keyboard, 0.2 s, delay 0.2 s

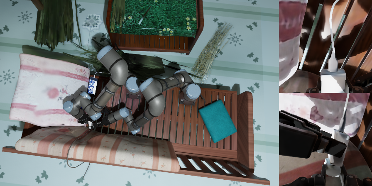R -376 1650 143, -87 36 -35, 33 93 13, 27. L -401 1654 182, 32 91 -27, 93 -25 25, 38. Camera 1750, 0 97 25, 100 0 0

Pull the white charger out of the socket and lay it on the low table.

R> x27 L> a1 w3 x38
